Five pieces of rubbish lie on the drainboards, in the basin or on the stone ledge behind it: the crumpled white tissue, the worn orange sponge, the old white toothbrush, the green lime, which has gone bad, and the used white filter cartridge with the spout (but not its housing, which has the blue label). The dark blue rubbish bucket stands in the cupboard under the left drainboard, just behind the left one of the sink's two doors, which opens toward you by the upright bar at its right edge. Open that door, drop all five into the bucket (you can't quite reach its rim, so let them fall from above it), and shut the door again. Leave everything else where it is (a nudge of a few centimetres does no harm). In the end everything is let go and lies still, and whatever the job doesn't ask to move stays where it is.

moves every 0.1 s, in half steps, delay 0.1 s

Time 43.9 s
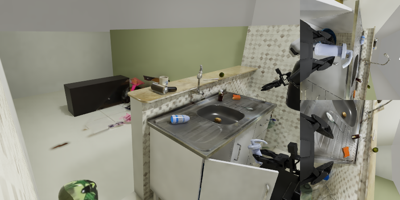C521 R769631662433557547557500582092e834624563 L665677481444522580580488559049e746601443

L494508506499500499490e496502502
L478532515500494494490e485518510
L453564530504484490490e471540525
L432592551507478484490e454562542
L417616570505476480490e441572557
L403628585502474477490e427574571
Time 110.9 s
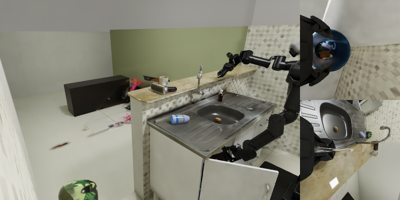C521 R668604671429564472454488588010e784566640 L607739524434567533545501589092e696624490

R581578397508448494491e561546506
R556550432504468496491e541528503
R526522472501488499491e518512501
R506504494
hold
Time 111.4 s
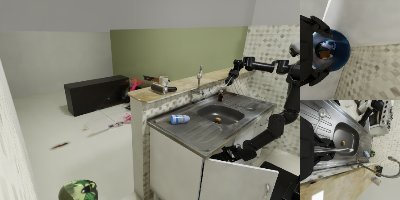C521 R682617653443568455429486569009e795575641 L607739524434567533545501589092e696624490

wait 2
R512524470500490497491e503512497
R547590393497464489491e512544487
R595658304492434482491e523580473
R639686255487420479491e533598462
R595612345490450488491e523562473
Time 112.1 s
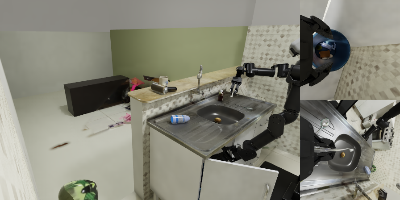C521 R695636628465570438410493543009e798583638 L607739524434567533545501589092e696624490

R591580372488458492491e523548475
R579552396493464496491e519538480
R558542428494478494491e514526485
R514508483499494499491
hold
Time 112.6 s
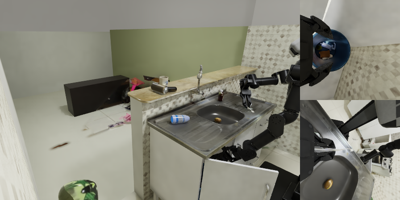C521 R713653601490567427401500514009e803595633 L607739524434567533545501589092e696624490

hold
hold
hold
R500506500
R501510499
R501512499
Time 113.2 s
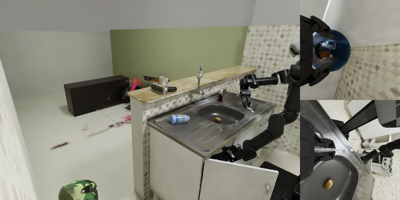C521 R713653601490567427401500514009e802594633 L607739524434567533545501589092e696624490

R501510499
R499512499
R499512499
R500514497
R501510499
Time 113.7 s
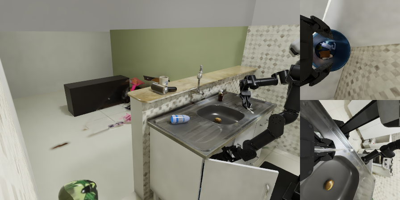C521 R713656601490567427401500514009e802595632 L607739524434567533545501589092e696624490

R501512499e497494503
R499512499e496494504
R500514503
R500508503
R500508500
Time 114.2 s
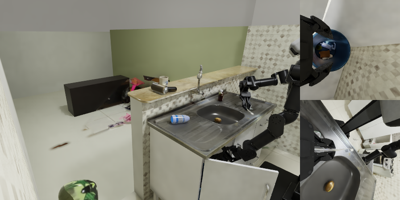C521 R713658601490567427401501514009e801595632 L607739524434567533545501589092e696624490

R499512499
R499516499
R500510497
R501508499
R500510500
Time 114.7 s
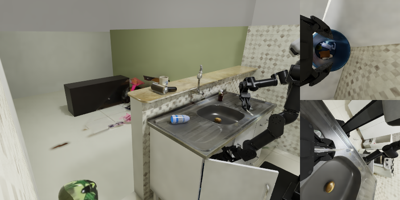C521 R713660601490567427401500514009e800596632 L607739524434567533545501589092e696624490

R500512500
R500510497
R500510497
R500510500
R500512500
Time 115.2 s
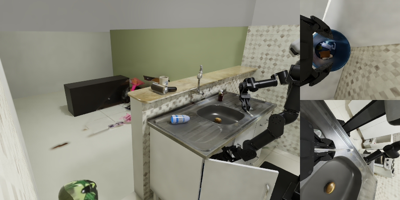C521 R713662601490567427401500514009e800596631 L607739524434567533545501589092e696624490

R500510500
R500510497
R500512497
R500500500
R500500500
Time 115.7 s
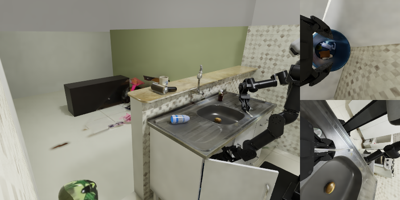C521 R713663601490567427401500513009e799597631 L607739524434567533545501589092e696624490

hold
hold
R501502501500500500531
R501502501500500500531
R500502500500500500527
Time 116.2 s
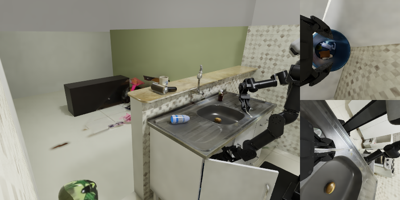C521 R713663601490567427401500514021e799597631 L607739524434567533545501589092e696624490

R500500500500500500511
hold
hold
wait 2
R502480504
R502460510
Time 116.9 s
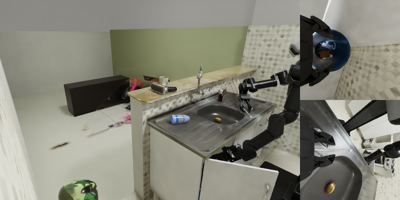C521 R713663601490567427401501514039e799596631 L607739524434567533545501589092e696624490

R504434542500500503516
R506420569500500503516
R508420590501500501531
R507424595501500501523
R508426596501502501534e489446526
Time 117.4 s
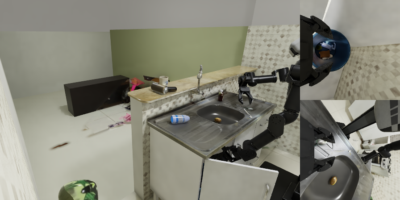C521 R715647614491567426401501512063e801590635 L607739524434567533545501589092e696624490

R508424596501504501524e487442526
R507456562503502500516
R501486523503502500507
hold
hold
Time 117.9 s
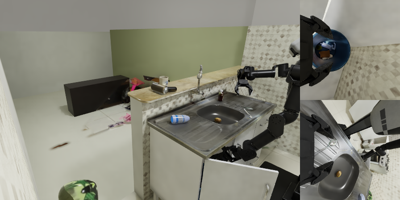C521 R717636628490567427401500514092e798582639 L607739524434567533545501589092e696624490

hold
hold
L503500497e501500501
L511500494499502504500e510502493
L522498488497506506500e522504480
L541498483496510507500e537506464
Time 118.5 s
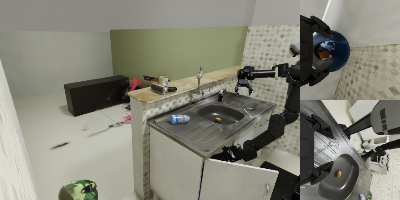C521 R717636628490567427401500514092e799582639 L607738523433566533546502589092e698625488

L549492475496512510500e551506449
L561484470495514511500e561502439
L568472466495514514500e570496426
L577458463495516517500e576486420
L584446461496518518500e580476416
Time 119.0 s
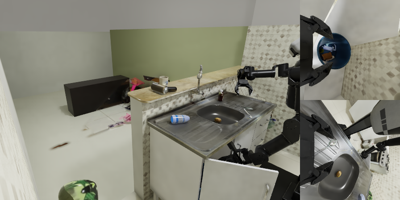C521 R717636628490567427401500514092e799582639 L621733517430560539556512582092e712624474

L590432461498518520500e585464413
L592416461498518520500e587452411
L594400465498518520500e588438410
L593384469499518521500e584424414
L591372476501518520500e579414420
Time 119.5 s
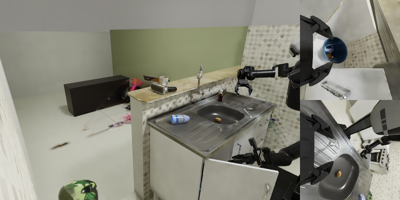C521 R717636628490567427401500514092e799582639 L642712509427548549565525572092e732613453

L589364482501518520500e572406427
L582356489502518521500e565400438
L578358497502518518500e557398446
L572362502502516516500e547398456
L564366508503514514500e539402465
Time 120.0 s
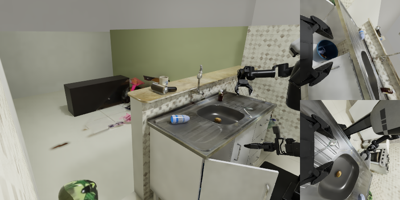C521 R717636628490567427401500514092e799582639 L663678507429534562570536561092e748590437

L557380513503514514500e532410475
L547396514503512511500e522424482
L537416513503510508500e517436488
L527438512502508507500e513452493
L516464507502504504500e507472496
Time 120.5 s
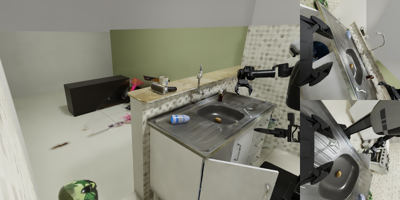C521 R717636628490567427401500514092e799582639 L675652511433525570573542554092e754571431

L506484503e504488498
L501496499
hold
hold
hold
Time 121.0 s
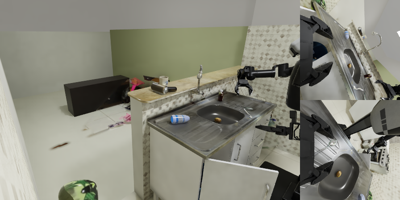C521 R717636628490567427401500514092e799582639 L676648511433524571573542554092e754569431

hold
L496500504e500502500
L485504516504496498500e494514500
L471506533510492496500e484532502
L459508555515490493500e475550503
L450510573521488490500e466566507
L447514593524488484500e455578512
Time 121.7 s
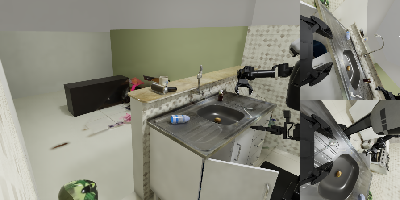C521 R717636628490567427401500514092e799582639 L669651517430523568571535561092e751576432

L451516613525490480500e445586517
L458512634526494475500e434592526
L473510653526500472500e423594535
L490506670523508470500e412592543
L512500682519516468500e404586552
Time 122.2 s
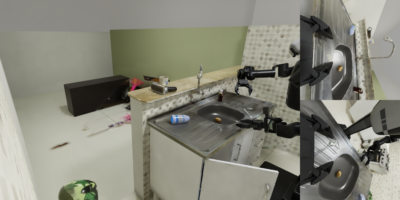C521 R717636628490567427401500514092e799582639 L659657547430526567570506571092e736596437

L536490686512524470500e397576559
L561482682508532472500e391566565
L582474669501538476500e386552571
L600472647494544480500e386536574
L612472620490548488500e386522574
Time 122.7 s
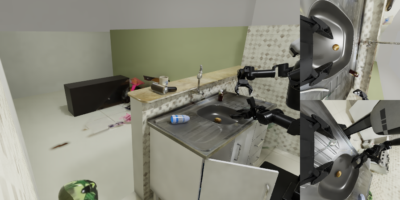C521 R717636628490567427401500514092e799582639 L673657589458539582583482552092e710612452

L614478586483550495500e389506571
L613486552477550501500e394492568
L601490521476548505500e403482562
L585498495475546509500e411472553
L563506474475544515500e419466547
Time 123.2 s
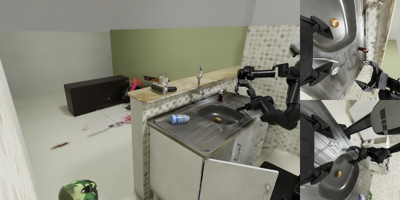C521 R717636628490567427401500514092e799582639 L700656603495557582597484517092e685613468

L546508461475540518500e430462539
L528510453476532516500e441464533
L516508454481526515500e453466527
L507510457482522513500e462470519
L502506466488516510500e473478513
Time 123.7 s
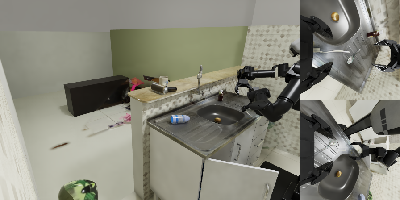C521 R717636628490567427401500514092e799582639 L710659592510574567599496490092e670605476

L498502482493510507500e485486507
L500500492e493494504
hold
hold
hold
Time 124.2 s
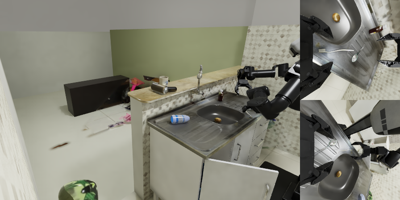C521 R717636628490567427401500514092e799582639 L710659589511577563599500484092e667602478

hold
L501502501500500500460
L502504504500500500460
L502506507500500500460
L500506508500500500471
L502506507500500500486
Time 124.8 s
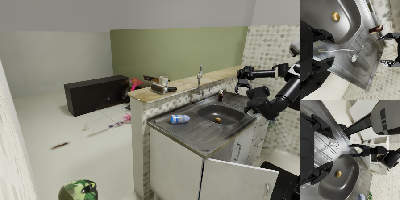C521 R717636628490567427401500514092e799582639 L711660590511577563599500484053e667603479

L499506507501500501494
L500506506
L502506507
L503506508
L500506508
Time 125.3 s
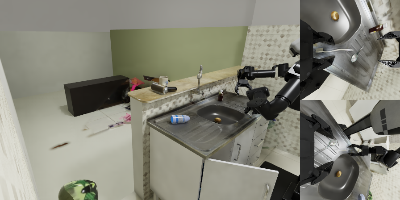C521 R717636628490567427401500514092e799582639 L711661591510577563599500484044e668604480

L502506507
L502506507
L502506507
L499506507
L499504504
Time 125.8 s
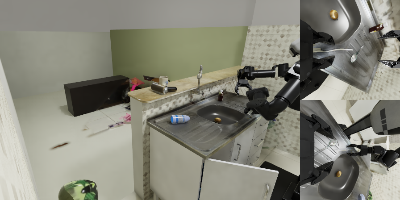C521 R717636628490567427401500514092e799582639 L711663593511577563599500484044e669605482

L500506503
L499508501
L500508500
L500508500
L500510500
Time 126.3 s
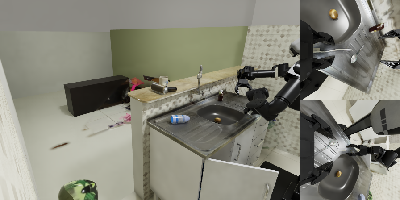C521 R717636628490567427401500514092e799582639 L711664594510577564599500483044e669606482

L499512499
L498516496
L500500500500500500500
L500500500
hold
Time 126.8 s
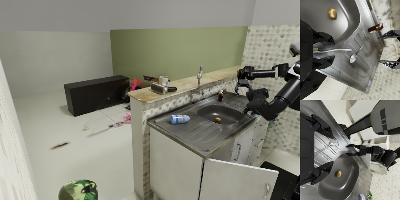C521 R717636628490567427401500514092e799582639 L712664595511576565599500483044e669606482

hold
L499500499500500500460
L499496499500500500460
L497498500500500500466
L496500499500500500485
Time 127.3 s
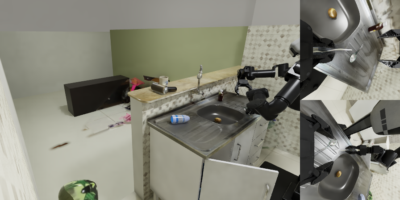C521 R717636628490567427401500514092e799582639 L712663595511576564599500483012e669606483

L497484500500500500494
L497470500501500501494
L497440506501500501494
L499422504
L495408511
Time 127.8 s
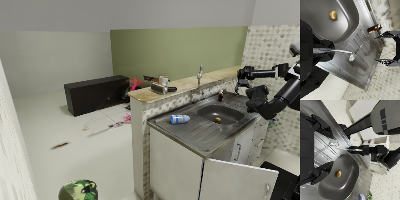C521 R717636628490567427401500514092e799582639 L712657593511577563599499483008e668605484

L495410509
L495444509
L496478510
hold
hold
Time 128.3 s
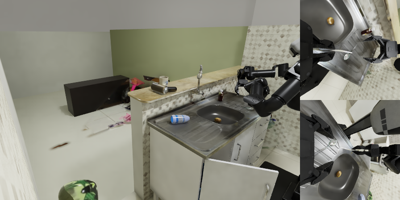C521 R717636628490567427401500514092e799582639 L712643594511576564599500483008e666604489

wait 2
L503500500501500499494e503502497
L516504498500498492494e508508491
L534508496498498479494e518516487
L551510496496498469494e528526482
L559512496496496460494e538532475
L568510495496494452494e549536466
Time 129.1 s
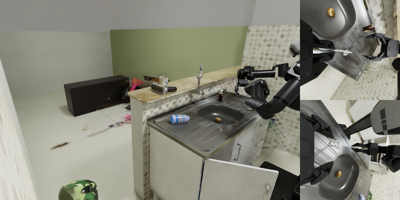C521 R717636628490567427401500514092e799582639 L719645594522574563597484484008e670607486

L566506494497492445494e557538458
L564500494497488439494e567536450
L554496493497484436494e575534441
L541492492500480434494e585528434
L522492488501474432494e593518425
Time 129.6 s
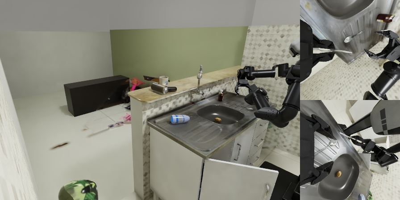C521 R717636628490567427401500514092e799582639 L736644593552555565577437491008e685615474

L498498482501470435494e598506420
L475506471501466438494e603494418
L452514457500460442494e604480414
L435526441500454448494e605464412
L423536419502452455494e604448414
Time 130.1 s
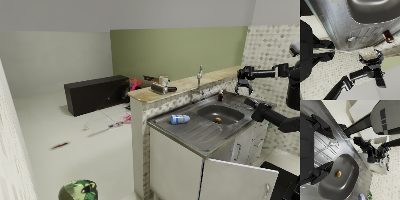C521 R717636628490567427401500514092e799582639 L732643586553521582533406503008e709614455

L417546393499452463494e601434420
L413552373495452470494e596422425
L417548355494452478494e587414434
L424542339493454485494e579406443
L436534329491460492494e571402451
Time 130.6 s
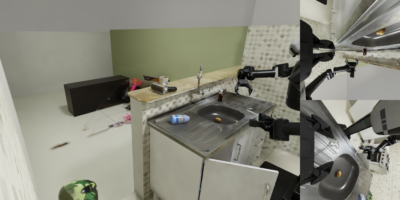C521 R717636628490567427401500514092e799582639 L713651558519509598502400508008e732598437

L446522330489464497494e561402462
L456510337487470502494e550406470
L468498351489476503494e542412479
L475492369487480505494e532424486
L485488394490484504494e525436491
